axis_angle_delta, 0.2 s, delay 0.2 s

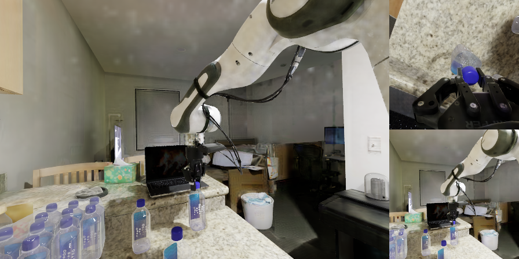R 571 -133 207, -2 0 -100, -13 99 0, 31. Camera 111 324 434, 71 -70 1, -70 -71 -2

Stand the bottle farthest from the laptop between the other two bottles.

position: -1.0 7.6 0.1; rotation: 0.05 -0.96 0.28 0.6; gripper: 0.0
